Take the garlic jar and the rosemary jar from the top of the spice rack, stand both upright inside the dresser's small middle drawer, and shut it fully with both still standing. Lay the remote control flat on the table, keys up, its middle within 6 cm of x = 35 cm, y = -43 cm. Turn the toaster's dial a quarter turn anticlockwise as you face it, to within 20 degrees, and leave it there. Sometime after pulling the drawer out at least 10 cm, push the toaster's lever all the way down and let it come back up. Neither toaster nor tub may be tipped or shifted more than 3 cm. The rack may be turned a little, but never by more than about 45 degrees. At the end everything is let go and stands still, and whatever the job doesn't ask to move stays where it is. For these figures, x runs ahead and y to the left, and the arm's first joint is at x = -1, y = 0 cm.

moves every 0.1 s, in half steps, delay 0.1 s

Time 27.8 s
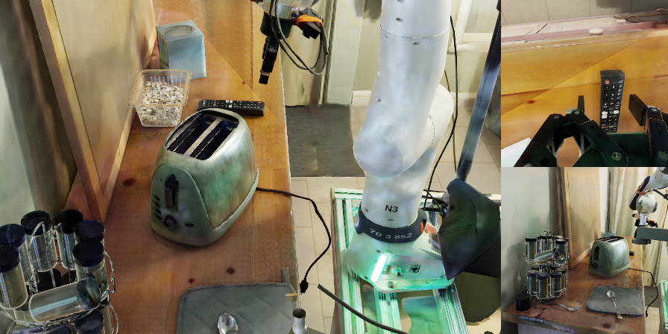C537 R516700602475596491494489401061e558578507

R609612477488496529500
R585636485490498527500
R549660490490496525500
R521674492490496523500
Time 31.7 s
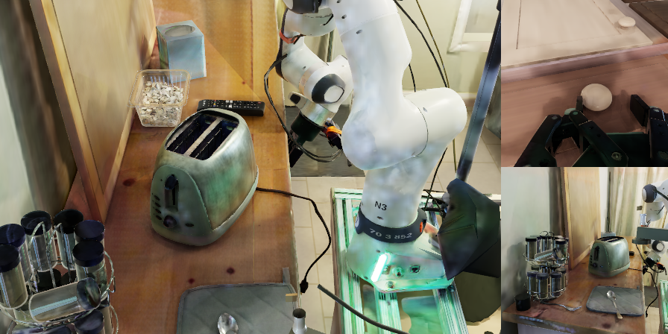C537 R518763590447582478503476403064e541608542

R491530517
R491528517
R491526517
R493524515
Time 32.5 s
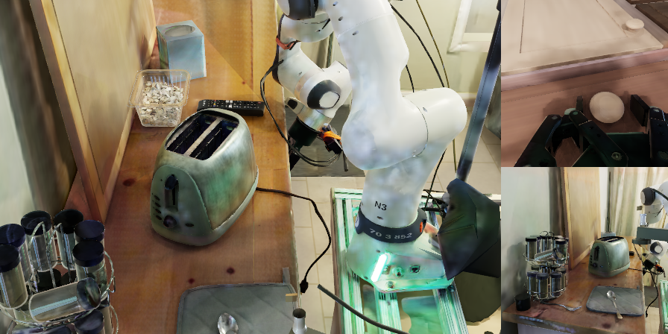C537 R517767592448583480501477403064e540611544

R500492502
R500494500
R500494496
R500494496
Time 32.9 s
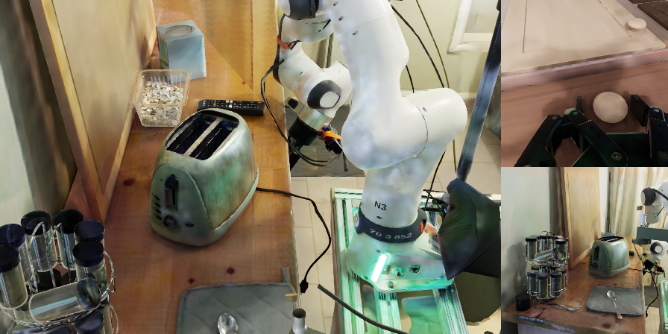C537 R517767593447583481501478403064e540612544

R500494496
R500494496
R500494496
R500494496
R500494496498500500460
R500494496498500500460
R500494496498500500460
R498494494498500500460
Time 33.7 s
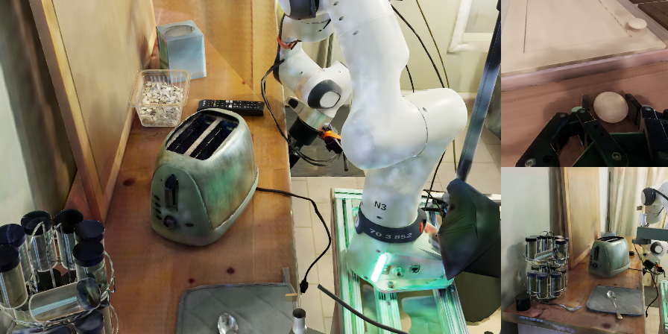C537 R518767592447583480501477403043e540611544

R526496500500500496460
R556496502499498492460
R594496501499498486460
R633496502501496482490
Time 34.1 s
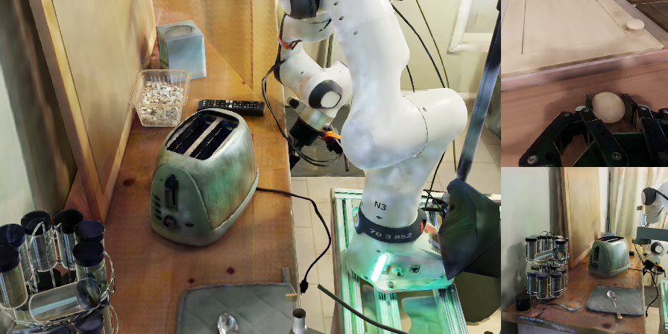C537 R519767592448583480501477403043e541611544

R659496502500496478490
R669496501500496478490
R655496502500496480490
R637496501501496482490
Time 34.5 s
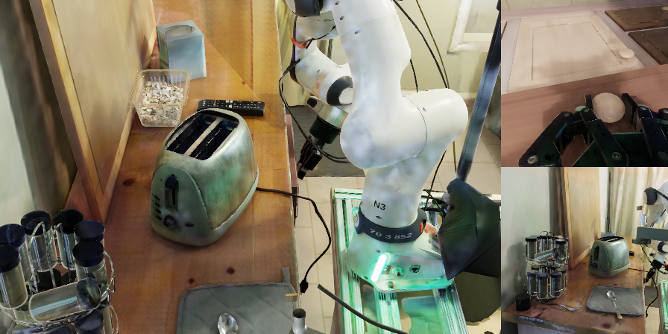C537 R537767592455587479501477403043e544610545

R608496501501498486490
R590496501501498488490
R562496501501498490490
R544496501499498492490
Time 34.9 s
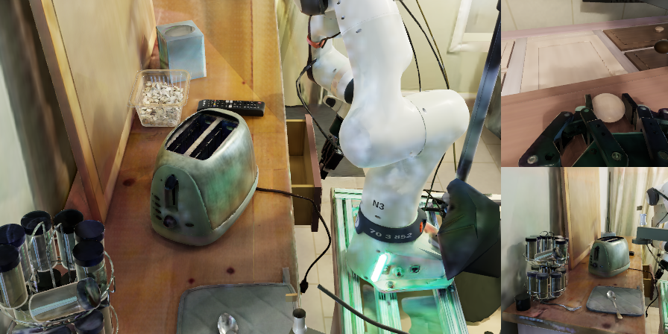C537 R551767592459589479501477403043e548610546

R532496501499498492490
R528496502500498494490
R528496502500498494490
R528496502500498494490
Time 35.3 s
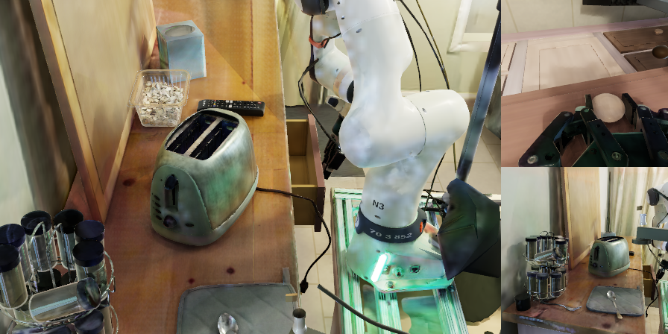C537 R552767592460589479501477403043e548610547

R526496502500498494490
R520496500
R510496501
R502496502
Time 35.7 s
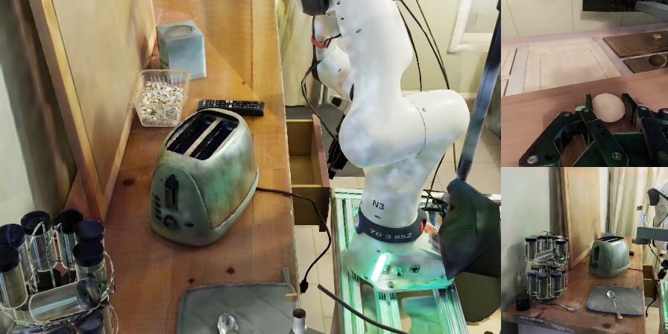C537 R555767592462590478501477403043e548610547

R502496502
R502496502
R502496502
R502496502
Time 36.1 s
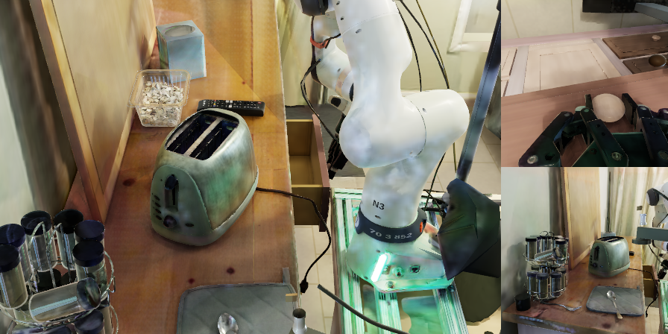C537 R555767592462590478501477403043e548610547

R502496502
R500496502
R500496502
R500496502
R500496502
R502496502500502500519
R502496502500502500519
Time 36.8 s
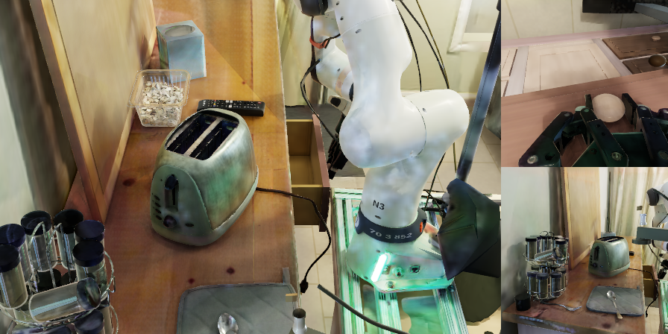C537 R555767592463590478501477403043e548610546

R513466507500502500519
R515442513500502502512
R497396508498506498500
R482360503498510494500
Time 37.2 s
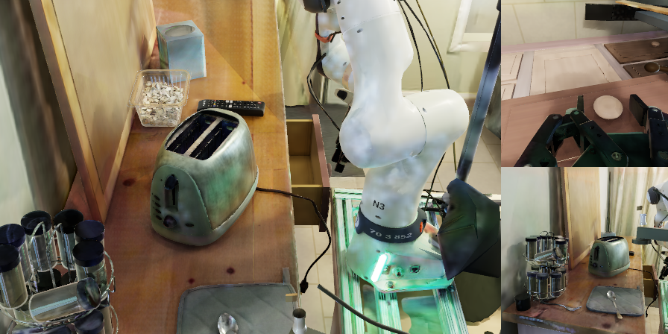C537 R561761596465591479501478402062e549606544

R449336484499514490500
R421324466501516488500
R397328440503516488494
R388336427505516486494
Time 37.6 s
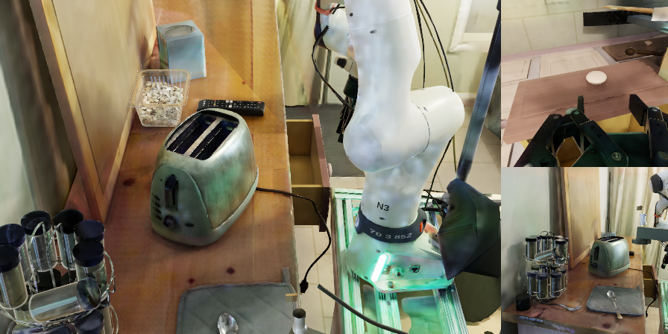C537 R560737597473594480493478403061e552591529

R381348413509514487491
R374354406511514489495
R368360400514514495491
R366362398516514499494
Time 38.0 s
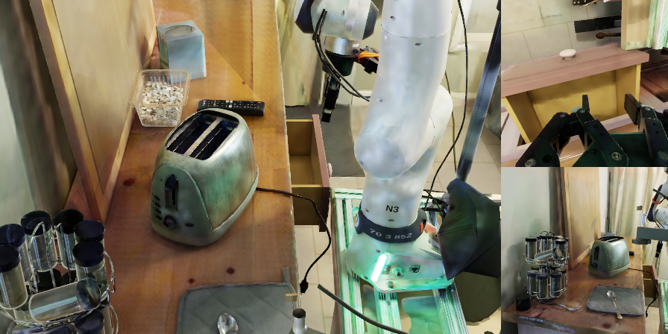C537 R547715585485597482485480403050e567577504

R365364394516512501490
R367368390514510497494
R375374388514508495489
R381382387513508491493
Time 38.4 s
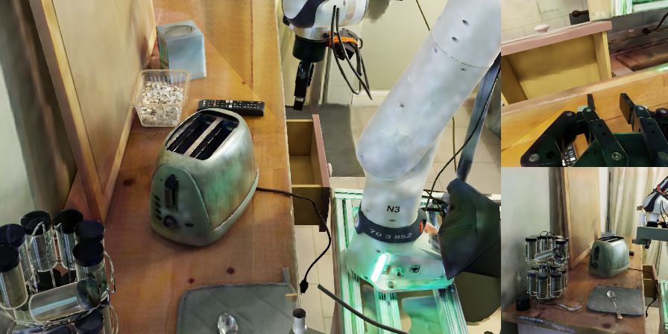C537 R525694568487599490480488403037e590576484

R385392385511508489488
R386400383511508489494
R384408377511508489489
R379414371509506489494
